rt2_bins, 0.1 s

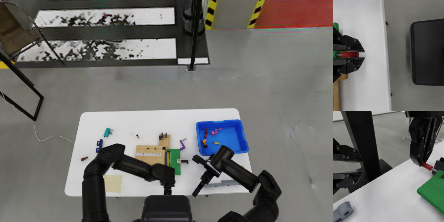R 215 -168 64, -60 49 -64, 48 -42 -77, 20. L 272 -5 38, 2 2 -100, 4 100 2, 12. Camera 55 -30 1339, 49 2 -87, 1 -100 -2

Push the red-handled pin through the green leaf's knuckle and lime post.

0 128 128 128 128 128 128 205 129 129 129 128 128 128 255
